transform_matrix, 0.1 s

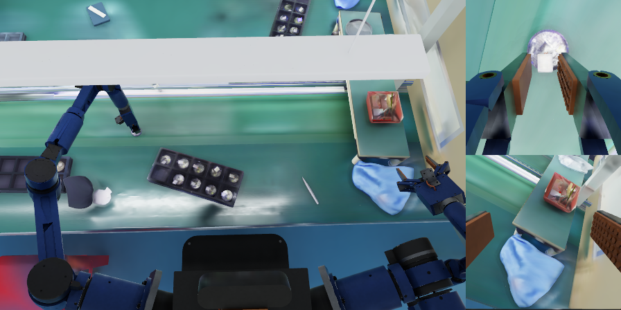R 324 -506 358, 80 3 -60, 30 -89 35, 75. L 622 389 41, 1 -1 -100, 92 40 1, 23. Camera -14 21 1295, 38 -1 -93, -2 -100 0
right matrix: 0.524 0.299 0.798 0.324 0.463 -0.886 0.028 -0.506 0.715 0.355 -0.602 0.358; gripper: 0.075
left matrix: -0.400 0.917 0.009 0.622 0.917 0.400 -0.005 0.389 -0.008 0.007 -1.000 0.041; gripper: 0.023

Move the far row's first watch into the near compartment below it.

right matrix: 0.523 0.299 0.798 0.325 0.463 -0.886 0.028 -0.506 0.716 0.355 -0.602 0.358
left matrix: -0.404 0.915 0.007 0.622 0.915 0.404 -0.001 0.389 -0.004 0.006 -1.000 0.052; gripper: 0.025
